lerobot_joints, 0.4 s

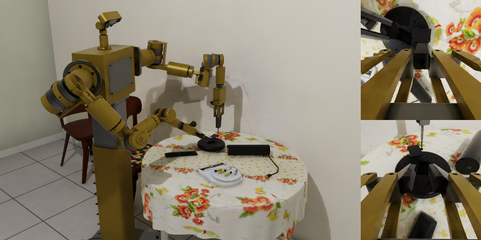R joints -54 99 39 -72 11 48 13, 420 215 74, 45 70 -55, 84 -54 0, 26. L joints 8 66 -22 -79 -78 108 124, 473 297 130, 0 1 -100, 20 98 1, 0. Camera 929 -1620 875, -32 88 -34, 94 34 0
{"right_j1.pos": -53.7, "right_j2.pos": 99.1, "right_j3.pos": 39.4, "right_j4.pos": -72.2, "right_j5.pos": 11.1, "right_j6.pos": 47.8, "right_j7.pos": 12.9, "right_grip.pos": 28, "left_j1.pos": 8.5, "left_j2.pos": 66.4, "left_j3.pos": -21.7, "left_j4.pos": -79.1, "left_j5.pos": -78.3, "left_j6.pos": 107.9, "left_j7.pos": 123.6, "left_grip.pos": 0}

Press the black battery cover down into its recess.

{"right_j1.pos": -53.5, "right_j2.pos": 97.4, "right_j3.pos": 37.0, "right_j4.pos": -75.5, "right_j5.pos": 10.7, "right_j6.pos": 49.5, "right_j7.pos": 16.3, "right_grip.pos": 0, "left_j1.pos": 7.2, "left_j2.pos": 73.8, "left_j3.pos": -18.6, "left_j4.pos": -75.4, "left_j5.pos": -78.7, "left_j6.pos": 105.8, "left_j7.pos": 143.4, "left_grip.pos": 0}
